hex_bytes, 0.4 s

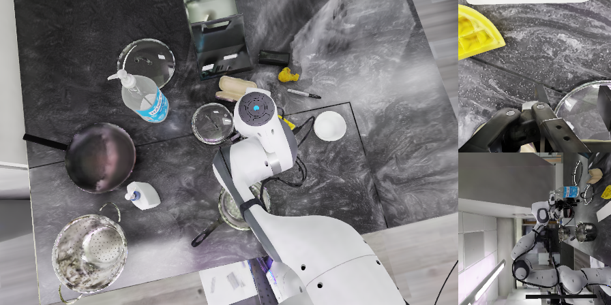R 54 780 188, 3 99 11, -84 8 -53, 44. Camera 935, -2 99 15, 100 2 0

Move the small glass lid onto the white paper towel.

6059408737A582D77E822
